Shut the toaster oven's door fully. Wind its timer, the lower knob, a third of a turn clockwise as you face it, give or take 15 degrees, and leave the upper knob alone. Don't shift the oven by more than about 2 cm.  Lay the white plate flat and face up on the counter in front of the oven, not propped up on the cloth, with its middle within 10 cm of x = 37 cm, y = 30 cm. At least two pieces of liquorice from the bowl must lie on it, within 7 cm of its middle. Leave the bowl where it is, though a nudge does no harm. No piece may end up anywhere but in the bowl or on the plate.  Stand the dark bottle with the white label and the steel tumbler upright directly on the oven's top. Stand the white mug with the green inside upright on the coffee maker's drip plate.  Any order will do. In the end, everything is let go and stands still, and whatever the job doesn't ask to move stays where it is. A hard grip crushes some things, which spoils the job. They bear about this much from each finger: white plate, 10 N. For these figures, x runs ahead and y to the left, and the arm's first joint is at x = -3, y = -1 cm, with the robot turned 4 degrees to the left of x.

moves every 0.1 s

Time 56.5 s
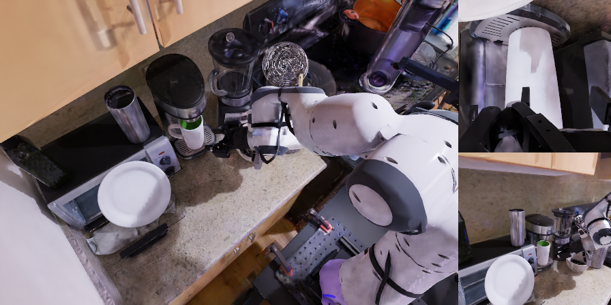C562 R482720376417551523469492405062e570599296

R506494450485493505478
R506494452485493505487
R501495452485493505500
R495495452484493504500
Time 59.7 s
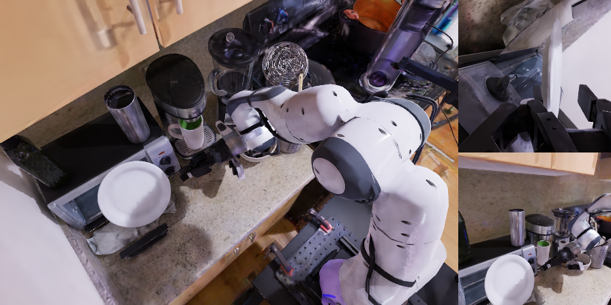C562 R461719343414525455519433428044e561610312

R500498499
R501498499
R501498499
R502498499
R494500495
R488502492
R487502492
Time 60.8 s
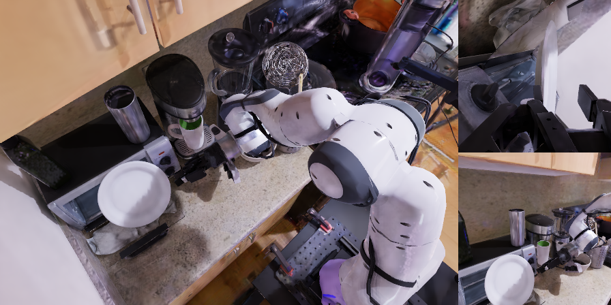C562 R457719339416525452521433429044e559610311

R484508500
R485508500
R485508500
R485507500
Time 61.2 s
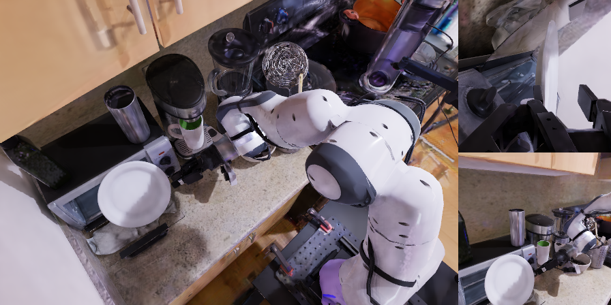C562 R454720337416525452520433429044e558611311

R488506502
R490506503
R492505504
R493505505
R493505505
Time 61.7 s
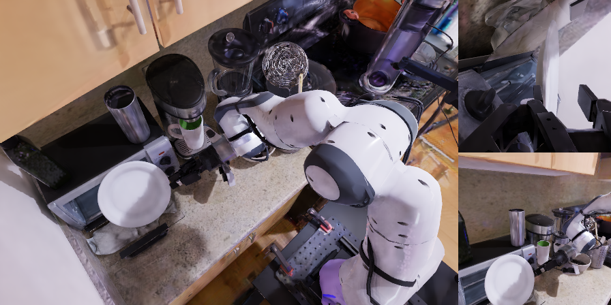C562 R453720337416525453520433429044e558611311

R493505504
R495504503
R497503502
R499502502
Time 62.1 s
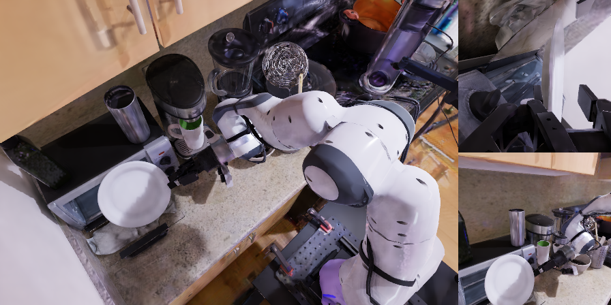C562 R451721337415526455518433428044e557612311

hold
hold
hold
hold
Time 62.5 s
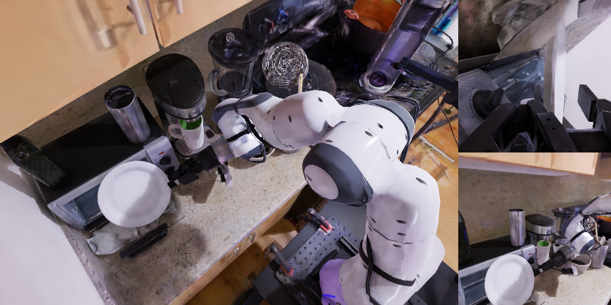C562 R451722338414526455518433428044e557612311

hold
hold
hold
hold
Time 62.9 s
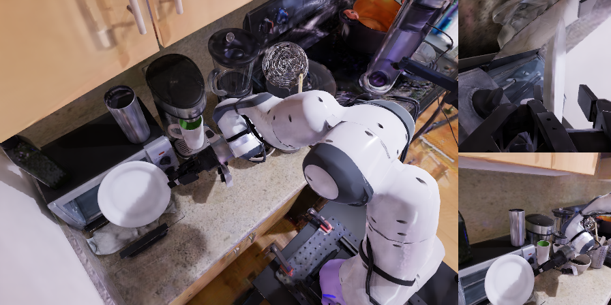C562 R451721338414525455518434428044e557612311

hold
R500499498499499500482
R499499497499499500482
R499497495499499500485
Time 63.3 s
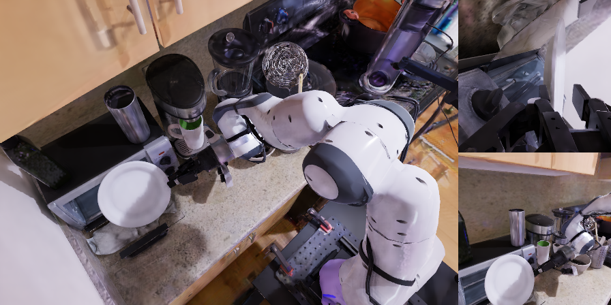C562 R451721338414525455518434428029e557612311

R500496493499500500494
R501494493
R503492492
R505491492
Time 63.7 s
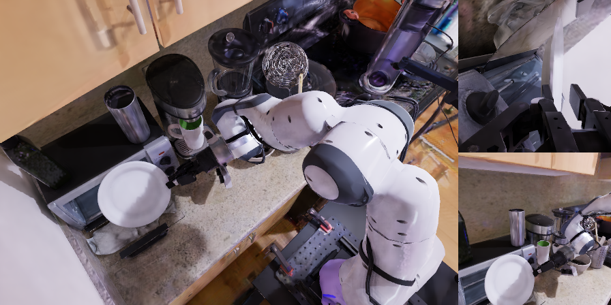C562 R450721337414525454519433428026e557612311

R507490491
R507488491
R508487491
R507488493
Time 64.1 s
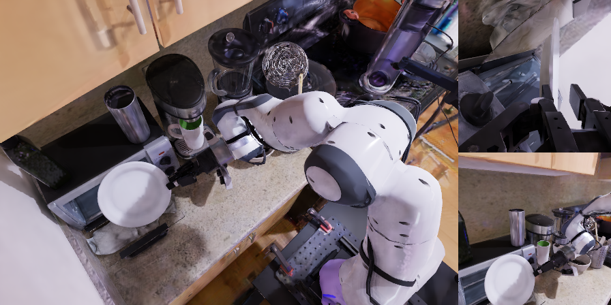C562 R451720336415525454519433428026e557611310

R506490494
R506492495
R505493495
R505493495
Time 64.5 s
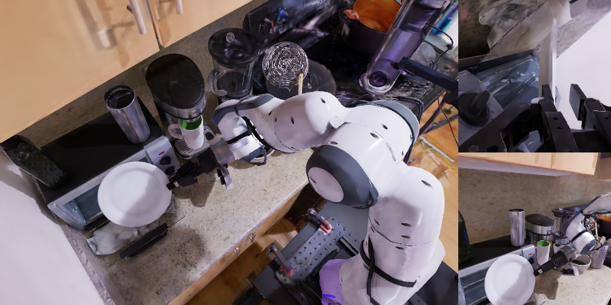C562 R451720335414525454519433428026e558610310

R504493496
R503494497
R502497499
hold
